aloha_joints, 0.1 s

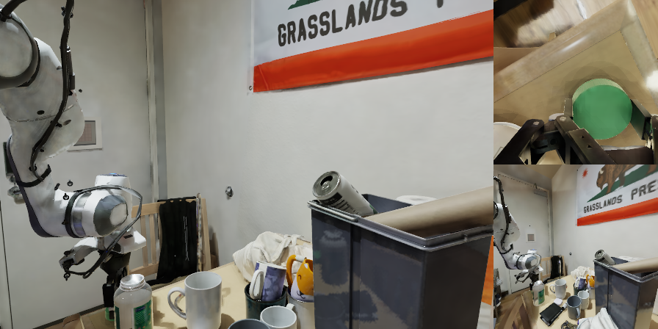R joints 18 25 17 -127 -15 149 75, 434 323 25, -2 -1 -100, 49 87 -2, 59. Camera 232 -450 480, 63 77 -11, 78 -63 0
[0.319, 0.440, 0.300, -2.225, -0.259, 2.601, 1.317, 0.67]

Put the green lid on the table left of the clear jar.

[0.338, 0.460, 0.284, -2.225, -0.280, 2.648, 1.348, 0.22]
